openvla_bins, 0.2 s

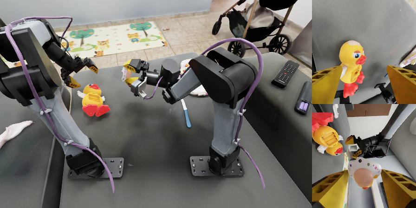R -123 -129 559, -98 -20 -1, 13 -62 -78, 66. L -325 -122 628, 34 44 83, 78 -63 1, 92. Camera 570, 1 -58 -81

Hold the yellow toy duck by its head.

128 128 128 128 128 128 167 128 130 130 128 128 128 255
